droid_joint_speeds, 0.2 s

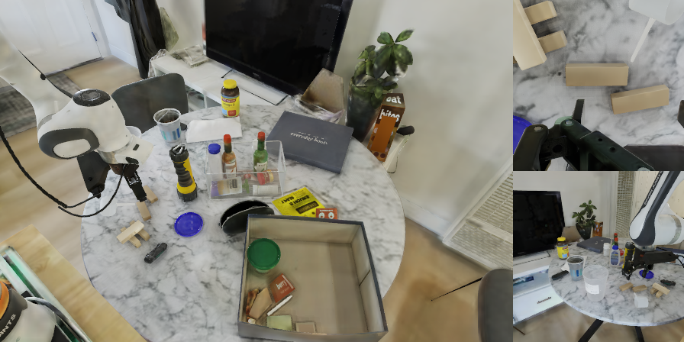R joints 62 23 -30 -148 61 168 -5, 398 152 73, 8 5 -100, 36 93 8, 88. Camera 130 -470 743, 58 40 -71, 58 -81 2

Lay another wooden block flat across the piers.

[0.01, 0.15, 0.02, 0.14, -0.07, 0.01, -0.09, 0.00]
